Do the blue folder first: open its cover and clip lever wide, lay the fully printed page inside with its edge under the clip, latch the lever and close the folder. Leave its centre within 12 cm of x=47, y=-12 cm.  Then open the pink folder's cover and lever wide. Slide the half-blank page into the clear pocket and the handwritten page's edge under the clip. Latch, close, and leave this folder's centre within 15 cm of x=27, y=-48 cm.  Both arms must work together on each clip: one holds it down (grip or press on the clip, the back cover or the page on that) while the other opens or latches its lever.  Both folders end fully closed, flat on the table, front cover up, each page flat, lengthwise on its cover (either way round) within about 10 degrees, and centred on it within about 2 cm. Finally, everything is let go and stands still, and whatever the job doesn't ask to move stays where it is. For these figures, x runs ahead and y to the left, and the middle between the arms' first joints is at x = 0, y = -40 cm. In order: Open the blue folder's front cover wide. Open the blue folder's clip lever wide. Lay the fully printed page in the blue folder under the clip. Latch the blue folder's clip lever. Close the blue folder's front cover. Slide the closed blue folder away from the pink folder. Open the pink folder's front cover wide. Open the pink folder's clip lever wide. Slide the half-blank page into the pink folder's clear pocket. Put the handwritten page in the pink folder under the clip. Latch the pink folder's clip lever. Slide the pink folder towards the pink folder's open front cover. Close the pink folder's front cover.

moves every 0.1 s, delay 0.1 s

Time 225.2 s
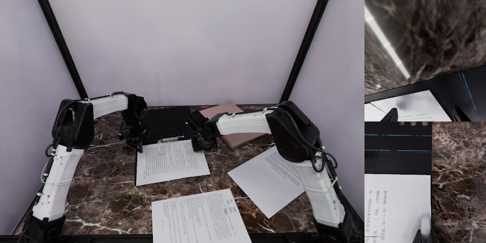C539 R515657399496589546599497514008 L448657401522596484530509595059

R496494503 L495532471485502507500
R496495503 L495532471485502507500
R496496503 L494532471485502507500
R496497502 L494532471485502507500
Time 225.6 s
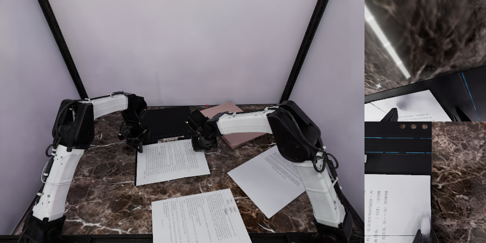C539 R515656399496589546599498513008 L448657401522596484530509595059

R496497502 L495532471485502507500
R496497502 L495532471486502507500
R497498503 L494532471486502507500
R498498503 L494532471486502507500
R498498502 L495533471485502507500
R498498501 L495532471485502507500
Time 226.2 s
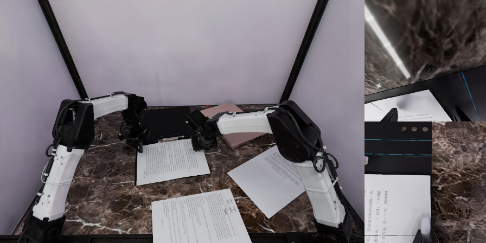C539 R515656400496588547599497514008 L448657401522596484530509595059

R498499501 L495532471486502507500
R498499501 L495532471486502507500
R499499501 L494533471486502507500
R498499501 L495533471486502507500
L495532471486502507500
L495532471486502507500
L495533471486502507500
L495532471486502507500
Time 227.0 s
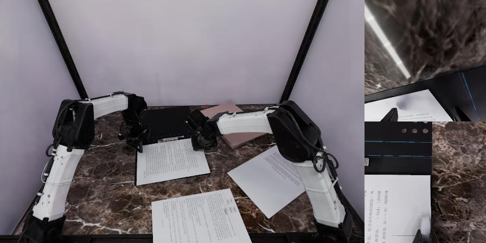C539 R515656400496588548599497514008 L448657401522596484530509595059

L495532471486502507500
L495532471486502507500
R498500500 L495532471486502507500
R497501501 L495532471486502507500
R496501501 L495532471486502507500
R495502501 L495532471486502507500
R495503501 L495532471486501507500
R495505500499501500492 L495532471486502507500
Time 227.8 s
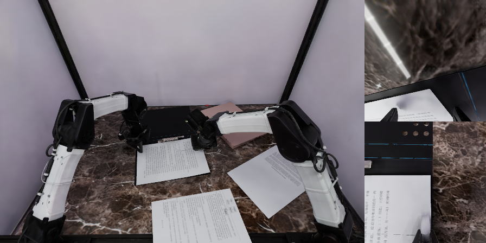C539 R514655401495587548599498514008 L448657401522596484530509595059

R495507499 L495533471486502507500
R495507499 L495533471486502507500
R496509498 L495532471486502507500
R496510498 L495532471486502507500
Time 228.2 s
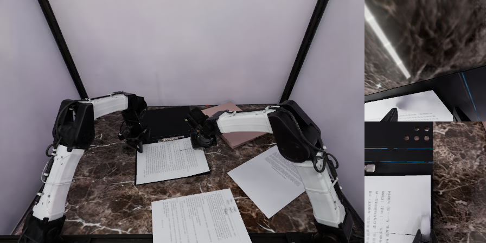C539 R514654401495587549599498513008 L448657401522596484530509595059

R496510498 L495532471486502507500
R496511498 L495532471486502507500
R497511498 L495532471486502507500
R497512498 L495532471486502507500
R497511498 L495532471486502507500
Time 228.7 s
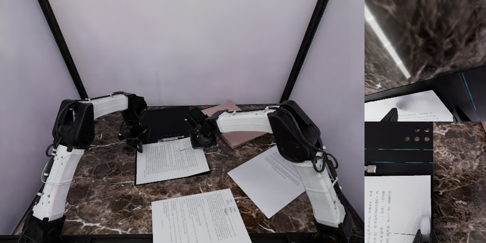C539 R514654401496587548599498513008 L448657401522596484530509595059

R497506499 L495532471486502507500
R497501500 L495532471486502507500
R497497501 L495532471486502507500
R498497501 L495532471486502507500
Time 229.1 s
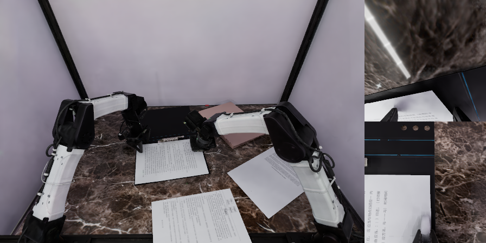C539 R514657400497588547599497512008 L448657401522596484530509595059

R498497501 L495532471486502507500
R498497501 L495532471486502507500
R498497501 L495532471486502507500
R498497501 L495532471486502507500
R498497501 L495532471486502507500
R498497501 L495533471486502507500
R498497501 L495532471486502507500
R498497501 L495532471486502507500
R498497501 L495532471486502507500
R499497501 L495532471486502507500
R499498501 L495532471486502507500
R499498501 L495533471486502507500
R499498501 L495532471486502507500
R500498500 L495533471486502507500
R500498500 L495532471486502507500
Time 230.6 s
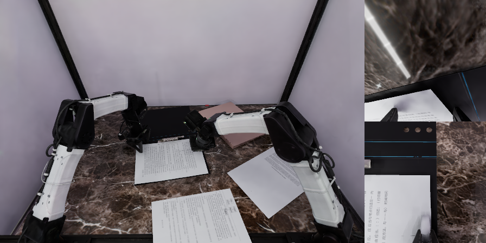C539 R513657400496588547599498513008 L448657401522596484530509595059

L495532471486502507500
L495532471486502507500
L495533471488501506500
L495534471490501505500
L495534471492502504500
L495533473494502504500
L495533473494502504500
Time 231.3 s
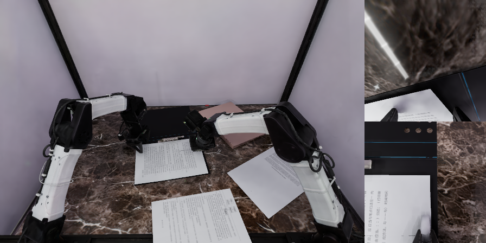C539 R513657401496588547599498513008 L448657401523596487531505595059

L495533473495501504500
R501499500500500500514 L495533472492501505500
R501499500500501500510 L495532473490501505500
R501499500500501500508 L495533472488502506500
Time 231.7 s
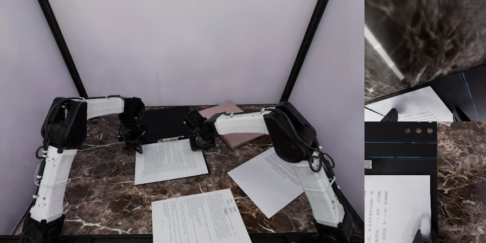C539 R513657401495588548599498513014 L448658401525596493530499595059

R503501498 L494534471487502507500
R505503496 L494534471487502507500
R505503496 L494534472487502507500
R505503496 L494534472487502507500
R505503496499500498518 L494534471487502507500
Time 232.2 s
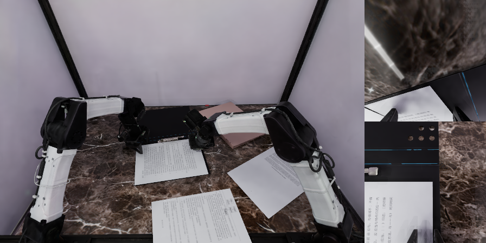C539 R512656402494587549599500512018 L448658400526596493530499595059

R505503496499500498518 L494534471487502507500
R504502497499500498512 L494534471487502507500
R504502497 L494534471487502507500
R504503497 L494534471487502507500
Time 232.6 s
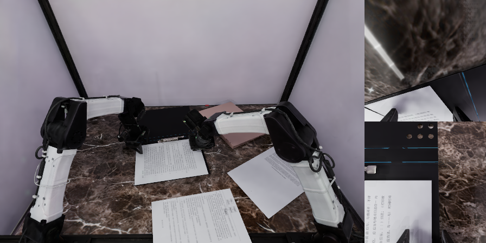C539 R512656401495588548599499512035 L448658400526596493530499595059

R502502498 L494534471487502507500
R502501499 L494534472487502507500
R502502499 L494534471487502507500
R504488496 L494534472487502507500
R506473494 L494534471487502507500
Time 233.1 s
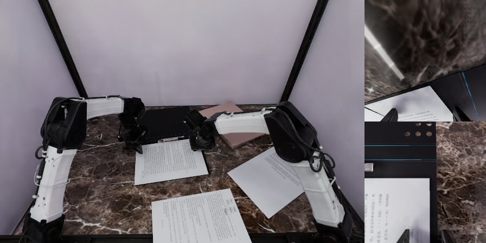C539 R513656401496588548599498512035 L448658400526596493530499595059

R505464495499500503500 L494534471487502507500
R502460497498500507500 L494534471487502507500
R497470503495501514509 L494534471487502507500
R493482508492502521509 L494534472487502507500
